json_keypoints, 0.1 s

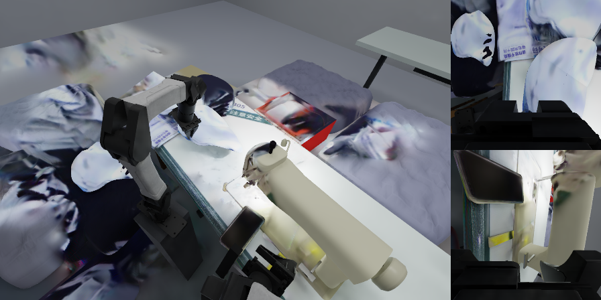R 72 -71 290, 82 -3 -57, 56 -8 82, 73. L 268 457 322, 7 36 -93, 98 -22 -1, 7. Camera -118 -3 922, 53 38 -76, 60 -80 1
{"right": {"points": [-27.3, -67.4, 357.8, 45.6, -67.4, 251.8, 97.6, -74.7, 327.9]}, "left": {"points": [259.5, 413.2, 433.6, 281.3, 453.8, 321.9, 254.6, 459.8, 322.2]}}

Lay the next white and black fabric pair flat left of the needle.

{"right": {"points": [-27.3, -67.3, 357.7, 45.1, -67.4, 251.1, 98.0, -74.7, 328.5]}, "left": {"points": [244.3, 380.3, 436.4, 260.8, 423.6, 325.2, 241.1, 427.0, 325.4]}}
